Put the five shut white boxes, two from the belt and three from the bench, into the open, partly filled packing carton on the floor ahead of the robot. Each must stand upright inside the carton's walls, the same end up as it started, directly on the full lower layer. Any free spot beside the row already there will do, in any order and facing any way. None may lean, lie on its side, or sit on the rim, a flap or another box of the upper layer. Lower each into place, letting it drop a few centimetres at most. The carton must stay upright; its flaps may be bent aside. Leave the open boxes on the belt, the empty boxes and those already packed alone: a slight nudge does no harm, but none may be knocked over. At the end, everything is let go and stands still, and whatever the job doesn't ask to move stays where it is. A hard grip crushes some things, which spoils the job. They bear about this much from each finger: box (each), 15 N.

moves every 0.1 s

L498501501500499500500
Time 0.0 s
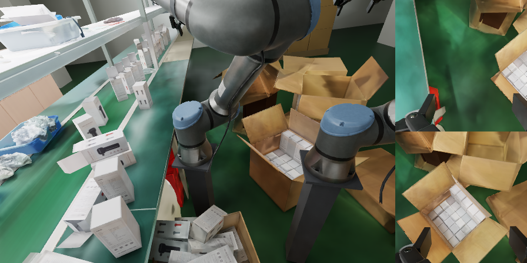C537 R641539454513586549596501472088 L490543495513588545597499474087

L492502506498496499500
L483505512497490498500
L472508519495485497500
L464512524494480496500
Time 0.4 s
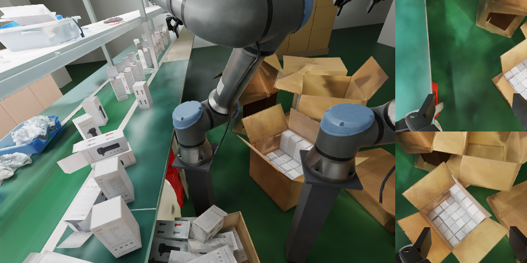C537 R641539454513586549596501472088 L483545500509590543599496488087

L456516529493477495500
L450520532492473495500
L443524534492470495500
L439528534491468495500
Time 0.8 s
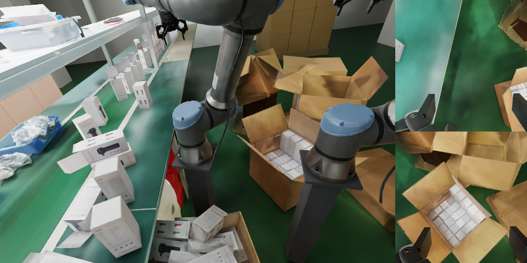C537 R641539454513586549596501472088 L465553512501594535597490523087

L435533534492466496500
L433537533492465497500
L432542531493464498500
L432545528493464498500
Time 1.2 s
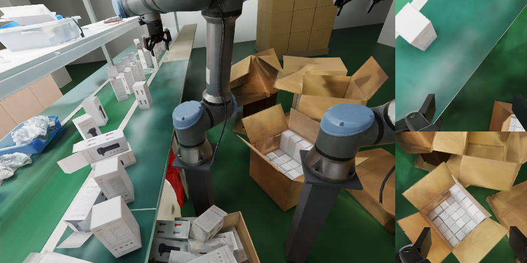C537 R641539454513586549596501472088 L440567524492597524576491564087

L434547525494464499500
L437547521495465500500
L441547518496468501500
L446546514496470501500
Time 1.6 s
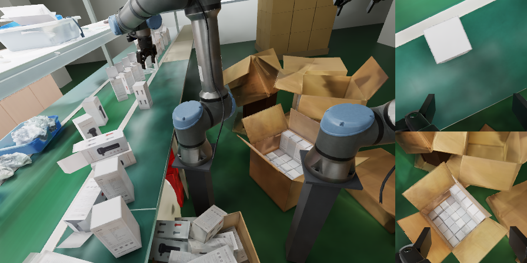C537 R641539454513586549596501472088 L418585532484598512542496591087

L452543511497474501500
L460538507498477502500
L467532505498482502500
L476524504498486502500
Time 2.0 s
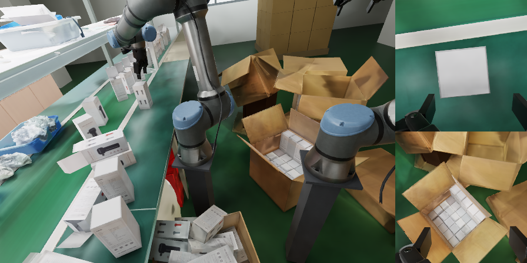C537 R641539454513586549596501472088 L404598534480598504516500599087

L484515502499492501500
L493507501500496500500
L498502500
hold
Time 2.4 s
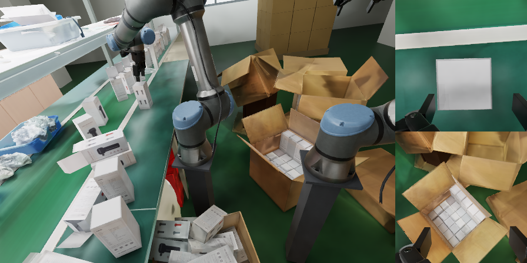C537 R641539454513586549596501472088 L401601535479598502510500599087

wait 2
L499503498
L499507495
L499510493500499500500
L499510493
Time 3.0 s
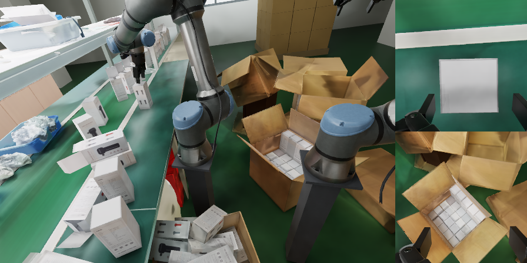C537 R641539454513586549596501472088 L401604533480598502510500600087

L497510496
L495511498
L494512500
L493512500
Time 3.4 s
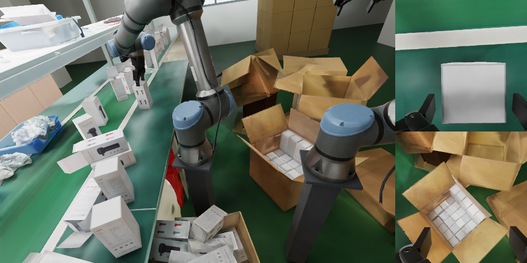C537 R641539454513586549596501472088 L399607532479598502509500600087

L494512501
L494512501
L496509500
L497507500
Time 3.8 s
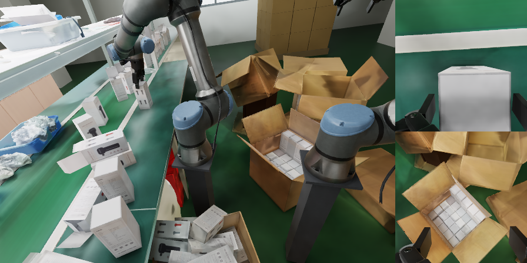C537 R641539454513586549596501472088 L397611532479598502509500600087

L497506500
L498506500
L498504500
L499502500500499500487
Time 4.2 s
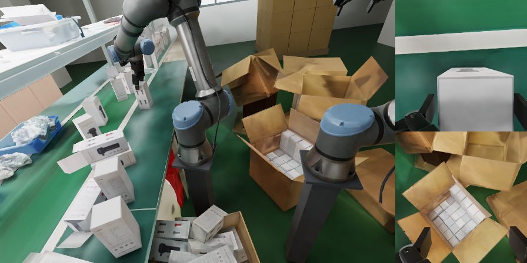C537 R641539454513586549596501472088 L396613532479598502509500600087

L499501500500499500487
L499500500500500500488
hold
hold
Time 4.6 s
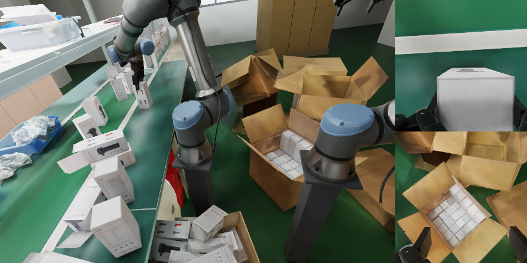C537 R641539454513586549596501472088 L396613532479598502509500600075

hold
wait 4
L500500500498500501500
L500500500495500501500
L501498499492500501500
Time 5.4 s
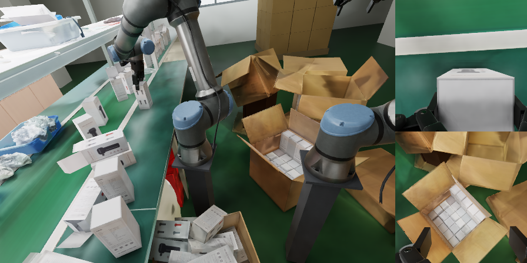C537 R641539454513586549596501472088 L396613532479598498509504600075

L501497499491500500500
L500496499490500501500
L500496500490500501500
L500495500490500501500
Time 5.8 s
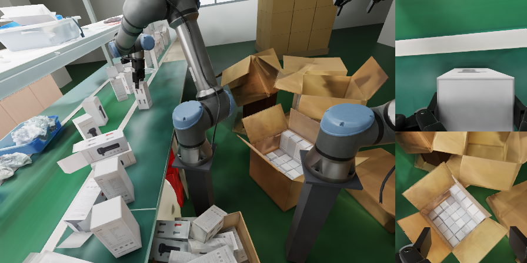C537 R641539454513586549596501472088 L396612532478596486509517598075

L500495500491500501500
L500495500492500501500
L500495500493500501500
L500494499493500500500
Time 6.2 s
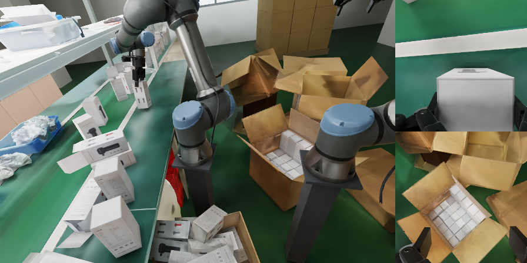C537 R641539454513586549596501472088 L396610532477594476508527596075

L500494499494500501500
L500493500495500501500
L500492500496500501500
L500491500
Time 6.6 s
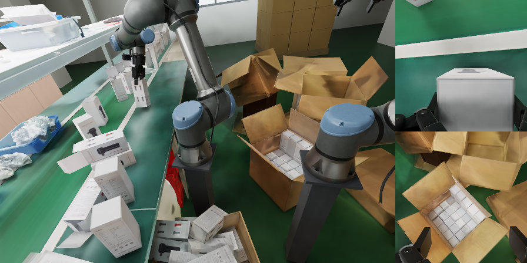C537 R641539454513586549596501472088 L396607532476592470508533594075

L500490500498500500500
L500493500
L500496501
hold
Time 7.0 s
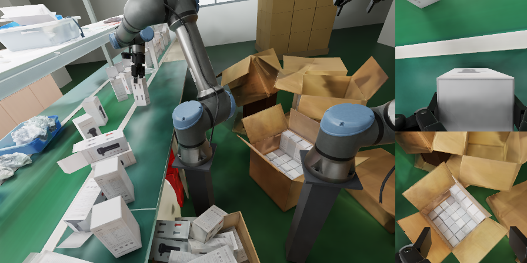C537 R641539454513586549596501472088 L396605532476592469508534594075

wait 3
L506499499
L512498499499499500500
L517497499498498500500
L517497499498498500500
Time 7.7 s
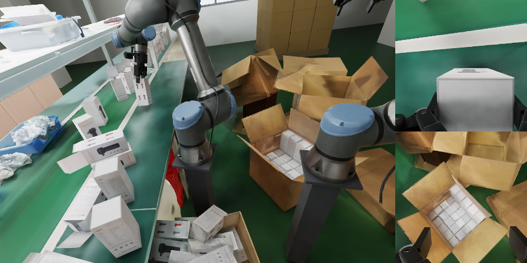C537 R641539454513586549596501472088 L400605531477591467507536593075

L516497499499498500500
L516497499499498500500
L516497499
L516497499498499500500
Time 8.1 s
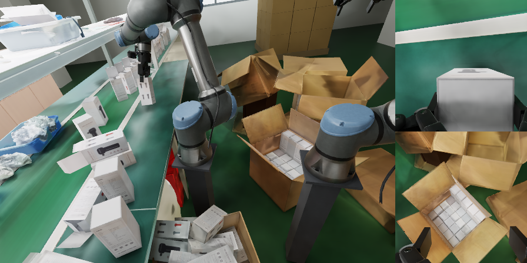C537 R641539454513586549596501472088 L406605531478591465505537593075

L516497499498498501500
L517497499
L516497499499498500500
L516497498499499500500
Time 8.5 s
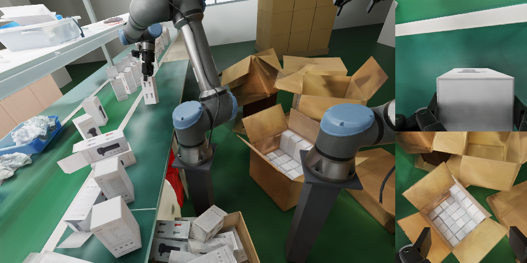C537 R641539454513586549596501472088 L412604530478590462503539592075

L516497499498498500500
L517497499
L516496499498498500500
L516497498
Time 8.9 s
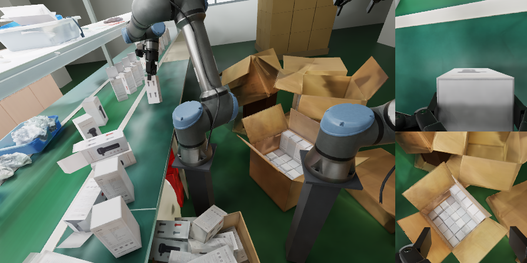C537 R641539454513586549596501472087 L418603530478589460501541591075

L516497499499498500500
L517498499
L517497499500498500500
L517497499
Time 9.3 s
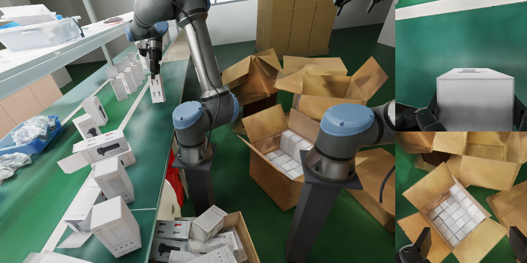C537 R641539454513586549596501472087 L424603530479589459499542591075

L517497499500498499500
L517498499500498499500
L517497499
L516497499500498500500
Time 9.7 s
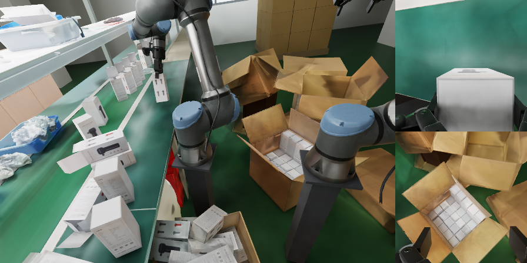C537 R641539454513586549596501472087 L430602529481589458497542591075

L516498498
L516498498500498500500
L517498499
L517498499500498500500
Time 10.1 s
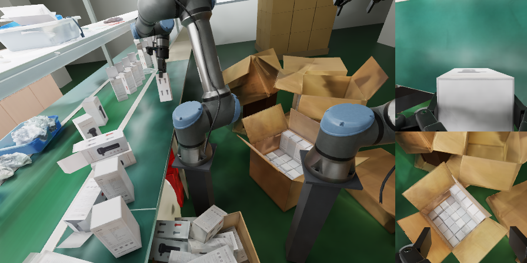C537 R641539454513586549596501472087 L436602529481589458495542591075

L517499499
L517499499500497500500
L517498499
L517498498
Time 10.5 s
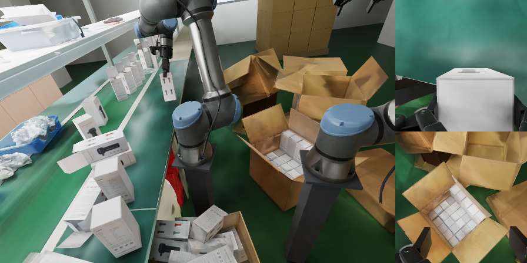C537 R641539454513586549596501472087 L442602528482589457493542590075

L517499498500499500500
L517501498500498500500
L516501499
L517501499500498500500
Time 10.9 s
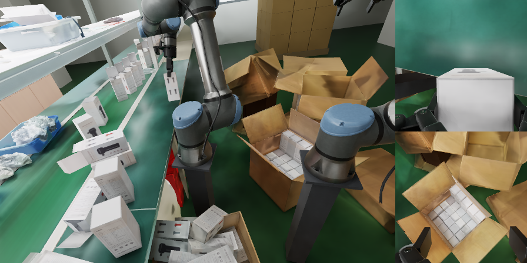C537 R641539454513586549596501472087 L447602528483589457491542590075

L517500499
L517501499500498500500
L516501498
L516501498500498500500
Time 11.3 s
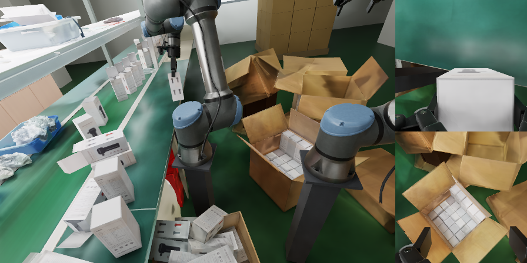C537 R641539454513586549596501472087 L453603528484588456489542590075

L516502498500498500500
L517503499
L517504499500498499500
L516503499
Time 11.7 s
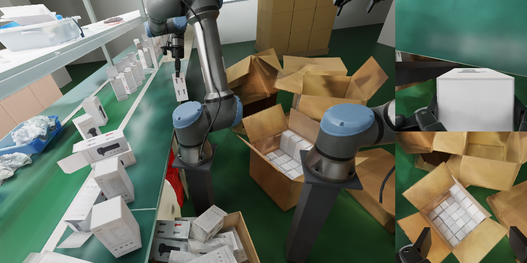C537 R641539454513586549596501472087 L459604527485588456487542590075

L516503499500498500500
L516504499
L517504499500498500500
L515505499
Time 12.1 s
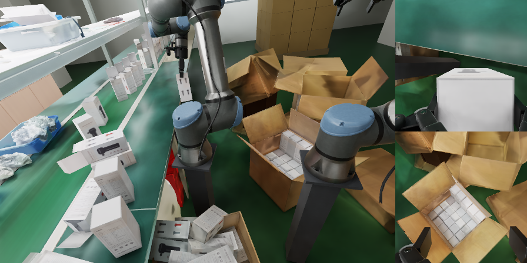C537 R641539454513586549596501472087 L465606527486588456485542589075

L515506499500498500500
L515507499
L516507499500498500500
L516507499
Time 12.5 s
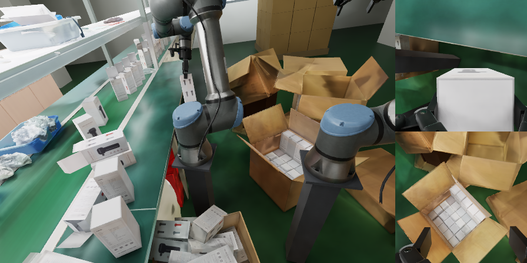C537 R641539454513586549596501472087 L470608526486588455483542589075

L515507499500498499500
L515507499
L515507499500498500500
L515507499
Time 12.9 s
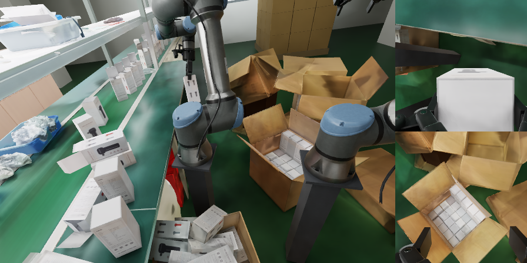C537 R641539454513586549596501472087 L476610526488589455482542589075

L515508499500498500500
L515509499
L515509499500498500500
L514509499
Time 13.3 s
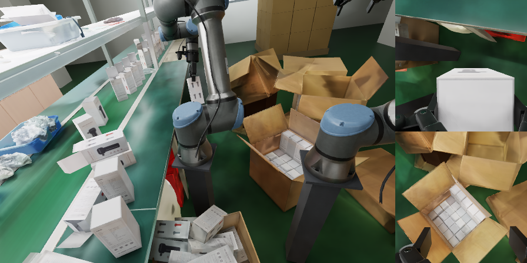C537 R641539454513586549596501472087 L481613526488589455480542588075

L514508499
L514509499500499499500
L515508499500498499500
L514509499
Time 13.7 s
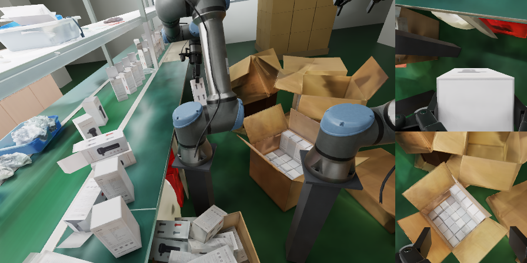C537 R641539454513586549596501472087 L486616525489589455479542588075

L514509499
L514510499500499500500
L514509499
L514509499500498500500
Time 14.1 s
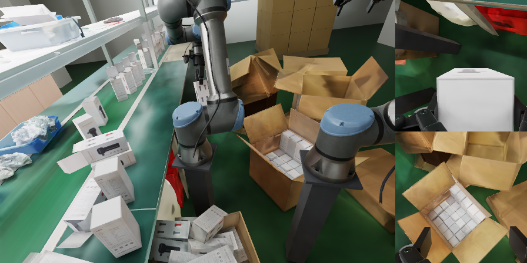C537 R641539454513586549596501472087 L491620525490589455477542588075

L514509498
L514510498500498500500
L514510499
L513510499
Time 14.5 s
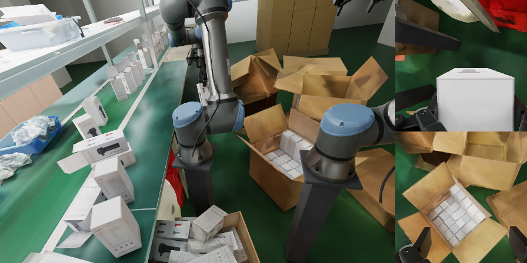C537 R641539454513586549596501472087 L496623525491589455476542587075

L513510499500499500500
L513510498
L514510499500498500500
L514510499
